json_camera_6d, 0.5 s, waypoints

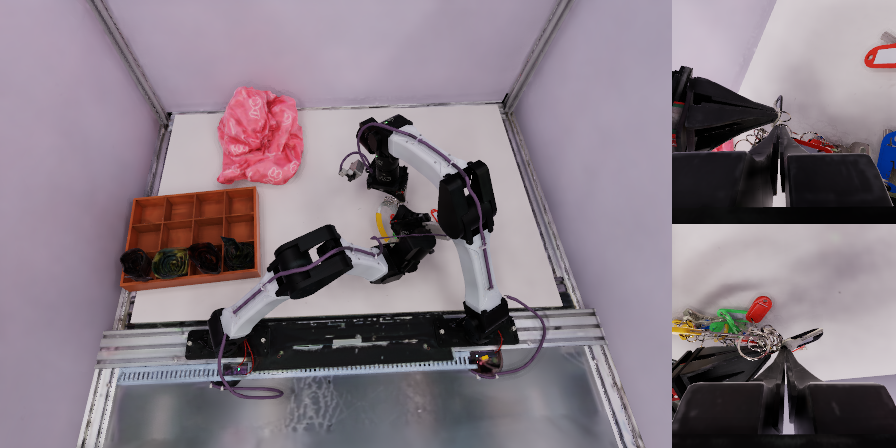R 177 -73 1025, 12 50 86, 30 -84 45, 3. L 186 -42 1017, 26 -76 59, 51 63 59, 2. Camera 947, 0 -47 -89
{"right": {"position": [0.177, -0.073, 1.025], "rotation": [-0.947, -0.203, 0.250, 0.299, -0.842, 0.449], "gripper": 0.003}, "left": {"position": [0.186, -0.042, 1.017], "rotation": [0.821, -0.150, -0.550, 0.509, 0.628, 0.588], "gripper": 0.002}}

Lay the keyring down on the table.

{"right": {"position": [0.176, -0.073, 1.027], "rotation": [-0.949, -0.200, 0.245, 0.294, -0.845, 0.448], "gripper": 0.015}, "left": {"position": [0.185, -0.043, 1.020], "rotation": [0.824, -0.146, -0.548, 0.502, 0.638, 0.585], "gripper": 0.000}}
